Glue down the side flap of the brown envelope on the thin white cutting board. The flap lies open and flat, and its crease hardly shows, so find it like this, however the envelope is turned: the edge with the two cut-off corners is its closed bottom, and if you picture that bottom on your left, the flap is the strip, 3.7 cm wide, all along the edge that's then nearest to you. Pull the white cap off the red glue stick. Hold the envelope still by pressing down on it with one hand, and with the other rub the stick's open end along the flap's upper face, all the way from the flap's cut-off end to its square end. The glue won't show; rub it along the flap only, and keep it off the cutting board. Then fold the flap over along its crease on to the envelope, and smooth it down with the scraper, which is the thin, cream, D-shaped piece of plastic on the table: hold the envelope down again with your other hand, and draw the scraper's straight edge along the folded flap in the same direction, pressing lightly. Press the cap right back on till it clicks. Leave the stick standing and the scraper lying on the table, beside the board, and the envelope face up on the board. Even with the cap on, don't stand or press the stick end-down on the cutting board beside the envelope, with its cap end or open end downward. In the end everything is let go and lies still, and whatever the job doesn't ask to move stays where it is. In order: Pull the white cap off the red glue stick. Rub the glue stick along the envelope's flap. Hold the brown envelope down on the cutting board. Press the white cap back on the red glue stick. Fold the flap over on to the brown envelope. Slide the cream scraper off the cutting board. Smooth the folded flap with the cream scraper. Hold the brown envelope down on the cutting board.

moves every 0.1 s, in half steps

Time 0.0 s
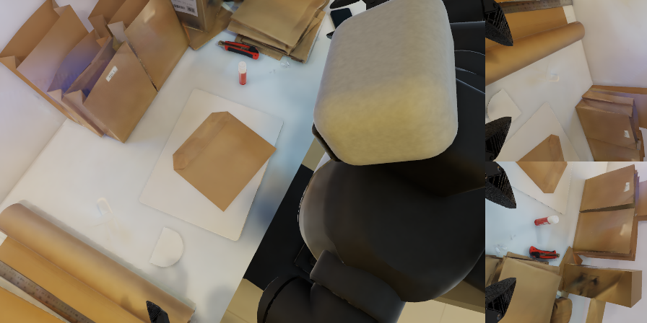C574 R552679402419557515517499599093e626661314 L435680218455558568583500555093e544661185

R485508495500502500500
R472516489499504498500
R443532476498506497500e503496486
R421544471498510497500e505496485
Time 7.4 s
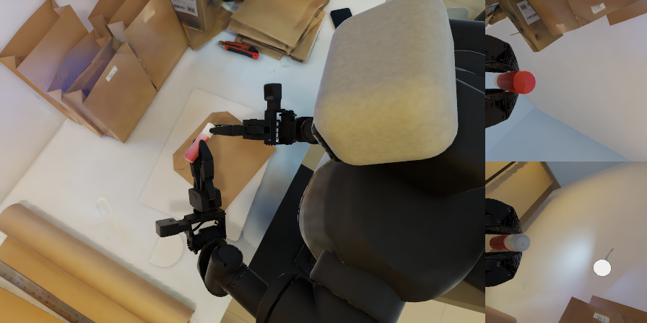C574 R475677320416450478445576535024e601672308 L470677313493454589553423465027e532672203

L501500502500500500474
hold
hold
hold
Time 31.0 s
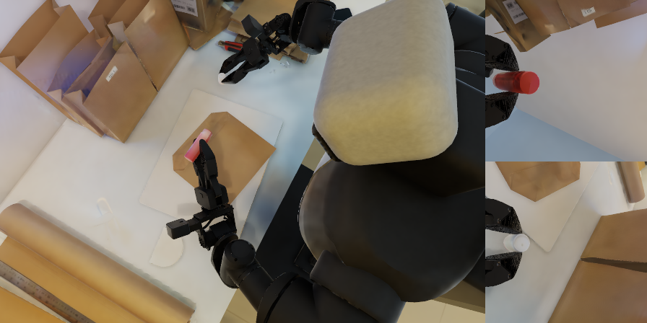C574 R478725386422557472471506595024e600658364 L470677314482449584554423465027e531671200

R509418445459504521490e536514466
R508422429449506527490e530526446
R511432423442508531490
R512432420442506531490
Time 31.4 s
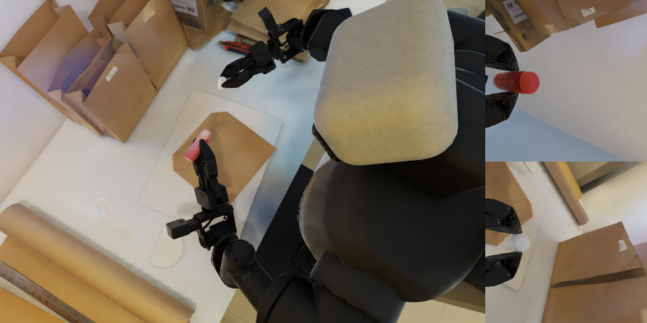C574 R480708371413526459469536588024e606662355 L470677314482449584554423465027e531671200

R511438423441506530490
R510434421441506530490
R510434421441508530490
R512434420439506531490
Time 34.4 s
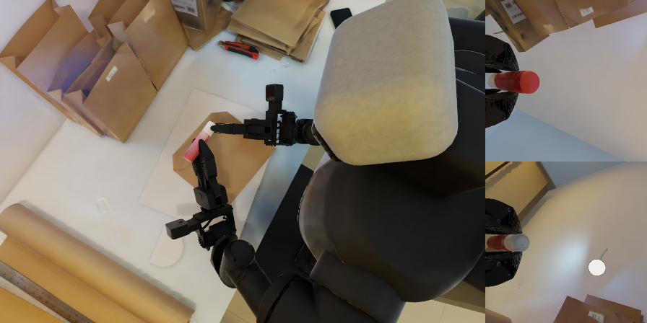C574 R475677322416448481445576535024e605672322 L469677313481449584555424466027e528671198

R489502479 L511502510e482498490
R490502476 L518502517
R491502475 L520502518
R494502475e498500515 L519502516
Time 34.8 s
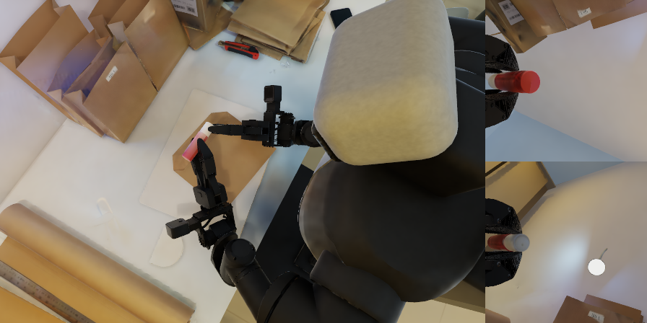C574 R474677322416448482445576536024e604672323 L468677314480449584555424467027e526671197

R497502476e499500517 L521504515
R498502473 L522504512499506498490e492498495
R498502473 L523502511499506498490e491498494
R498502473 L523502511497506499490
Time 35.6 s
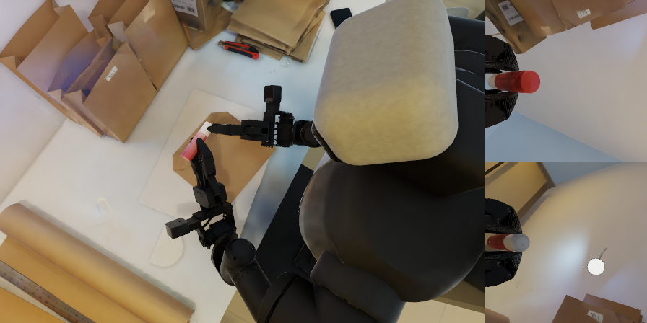C574 R473677322416448482446576536024e604672326 L468677314480449584555423467027e525671197

R499502475 L523502511499506498490
R501502476 L522502510499506498490
R503502479 L520502506500506500490
R508502486 L517502501500506500490
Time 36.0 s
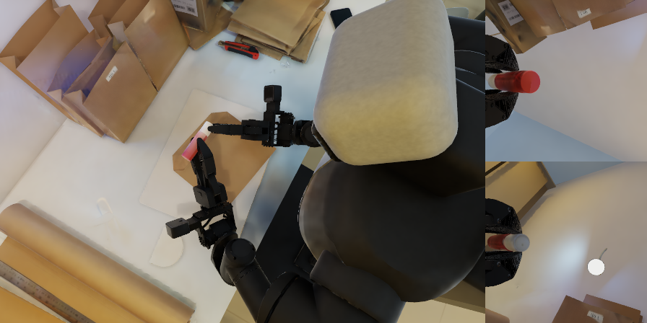C574 R474677322416448482445576536024e604672326 L468677314480449584555423467027e525671197

R509502492 L514504496499506498490
R510502496 L510502496
R507500500e505496520 L505500497
Re504496521
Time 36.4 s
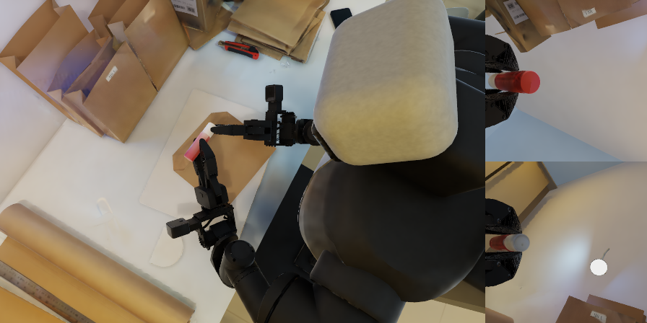C574 R475678321416449480445576534024e605671328 L470677314482450585554423466027e524670196

hold
Le488498491
Le488498491
hold
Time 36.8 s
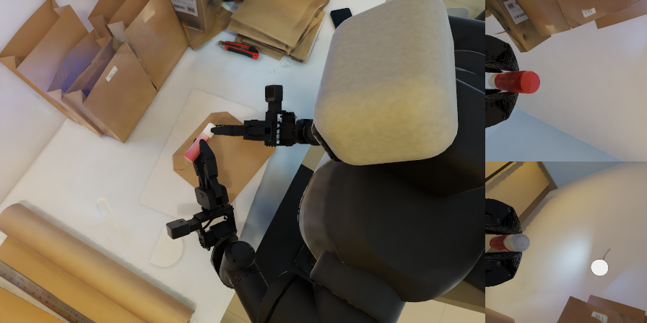C574 R475678321416449480445576534024e605671329 L470677314482450585554423466027e523670195

hold
hold
L500500500500500500526
L500500500500500500526
L500500500500500500523
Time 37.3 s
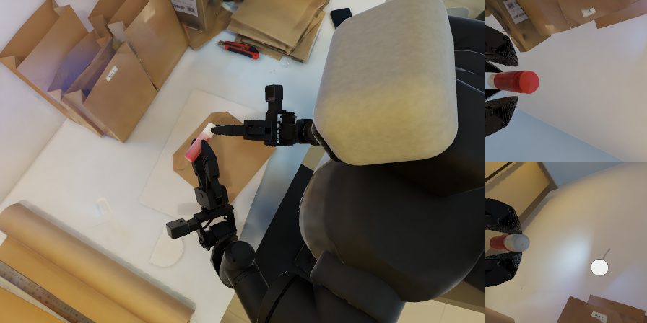C574 R475678321416449480445576534024e605671329 L470677314482450584554423466045e523670195

L502502499500500500510
hold
hold
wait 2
L503510486
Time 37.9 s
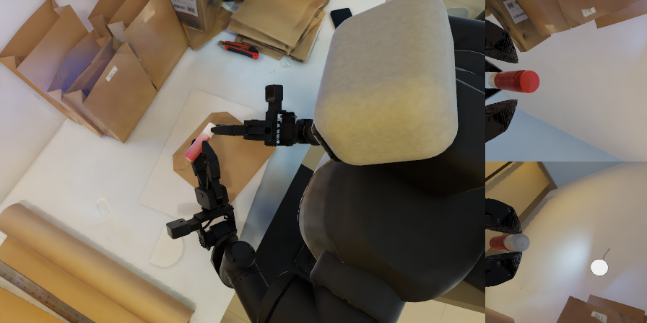C574 R475678321416449480445576534024e605671329 L470677314482449584554423465051e523670195

L505518474
L507540454491502501500
L507554439484504501500
L503566444467510499500
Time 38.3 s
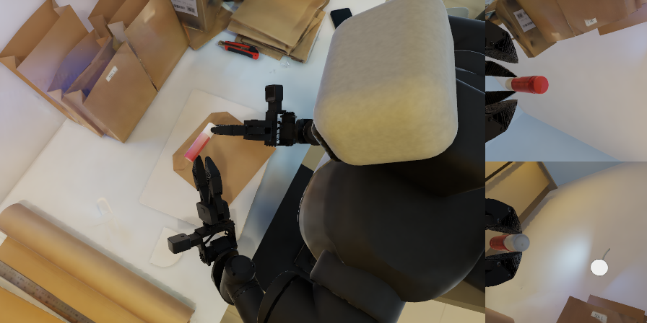C574 R475678321416449480445576534024e605671329 L472686304485457589553420471051e521666187

L499568456453516501500
R499500503 L493562466445522503500
R500502504e501498516 L491562475443524502500
R505510523513502490490e518488536 L490558476441524504495e433444452
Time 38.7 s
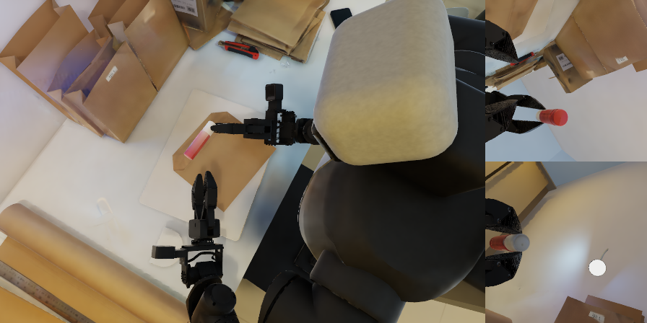C574 R475677322417448481445576534024e605671330 L471699299497490599550414493051e511657174

R508522540523502481490 L490558476441524504495e432450467
R517528574537504472490 L486554478441522504488
R520536593548504463490 L485556479441522504491
R524536607553504460490 L486554481444524504486
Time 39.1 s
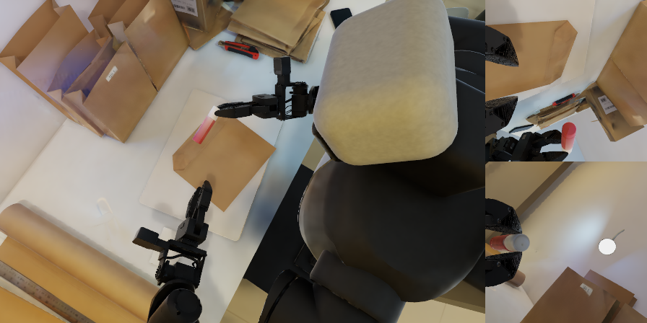C574 R478685338406478473466574558024e615662347 L469715293515540590552419527040e495648171

R525536605554504462490 L487556482443524502490
R525536605554504462490e538430573 L486554485448522504492
R525538605553504460490e528430565 L484552489455520504500
R523534610551506461490 L491550496472512501500
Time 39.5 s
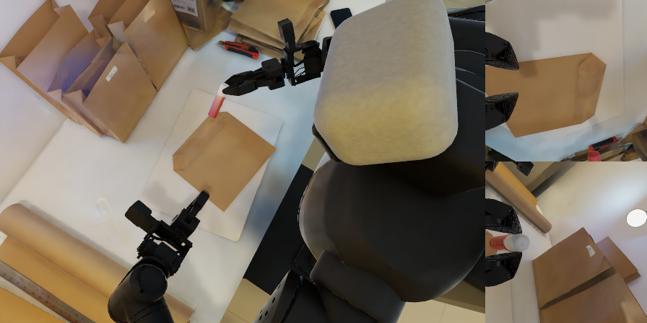C574 R482694361405517475488553584024e622647364 L467727289526569568559433546031e482649180

R523534610553504460490 L492544503487506501500
R524536607553504460490 L499538498493502500500
R522532608554504462490 L501524502e507516515
R519536596549502465490 L501512502
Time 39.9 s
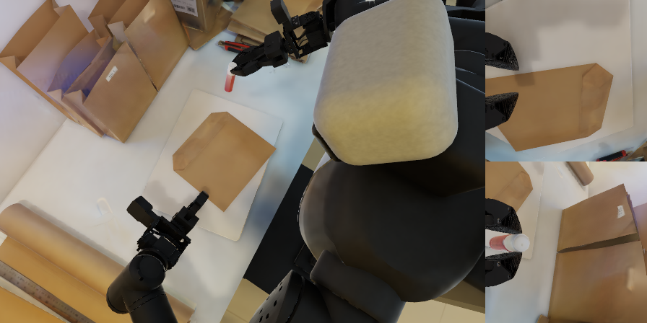C574 R488703383414551492502519598024e621633375 L466733289527572564560435548030e481652185

R513536586542502469490e479492520
R508544554528502480490e482518502
R500540531514502492490
R504546514504502495490
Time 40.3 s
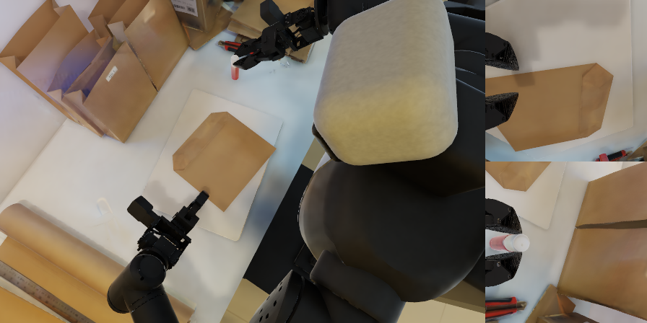C574 R489711393421562503504501600024e617635377 L466733289527572564559435548030e481652185

R503540508
R501530502
R501524502
R501514502
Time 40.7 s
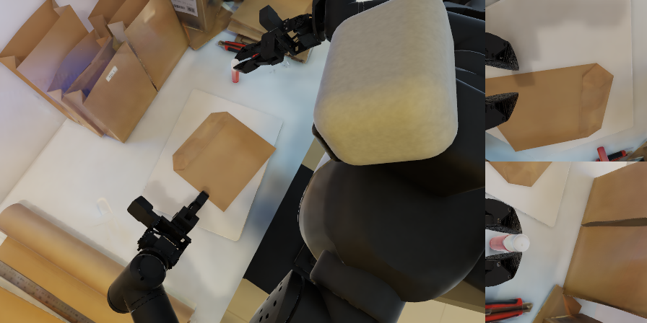C574 R489716394421562503505501600024e616638375 L466733289527572564559435548030e481652185

R503512501
R503510501
R504510500
R506508501
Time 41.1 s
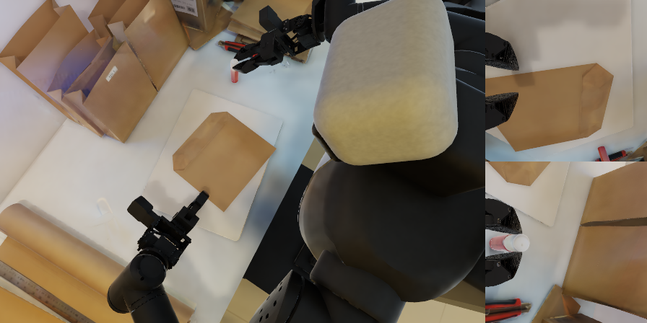C574 R489717394421561503505501600024e616639375 L466733289527572564559435548030e481652185

R507508500
R507510500
R506510501
R506508501
R506508501
R506508499
R506508499501500497528
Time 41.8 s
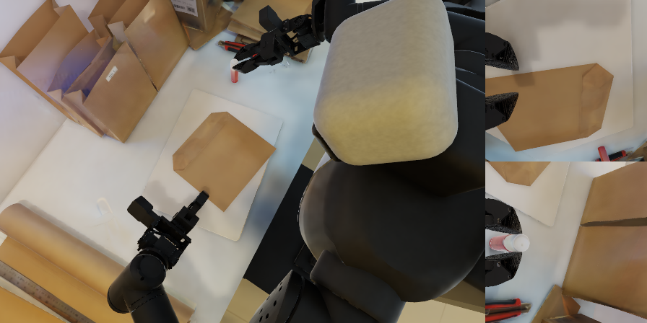C574 R489717394421561503505501600025e616639375 L466733289527572564559435548030e481652185

R507508500501500497528
R504506500501500497525
R499498503500500500510
R497496502
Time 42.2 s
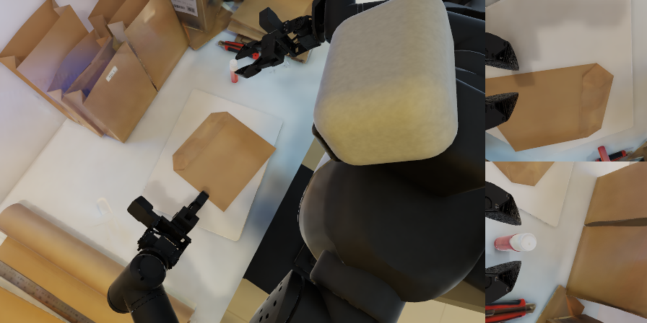C574 R490718394422562503505501600051e616639375 L466733289527572564559435548030e481652185

R497496502
hold
hold
R503482498
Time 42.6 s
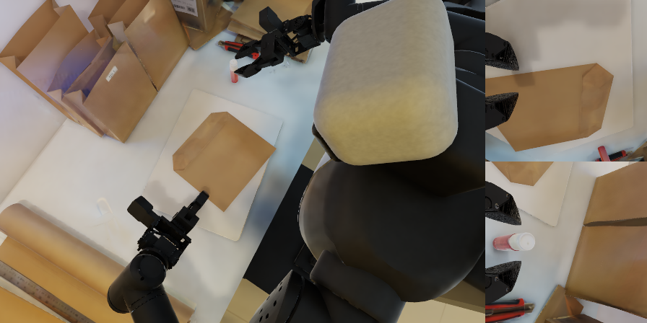C574 R489718394422562503504501600051e616639375 L466733289527572564559435548030e481652185

R508464497
R506446480503492501500
R505440459502482499500
R492462423501466497500
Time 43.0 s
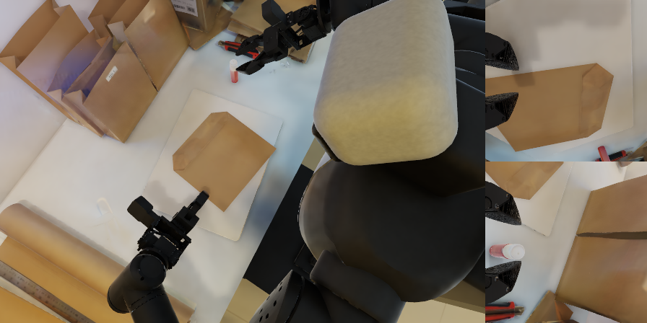C574 R490707388422563496495500600051e618631379 L466733289527572564559435548030e481652185

R478488396502456496500
R469508378502450496500e466544495
R464514374503448498500e454558491
R462520373502448499486
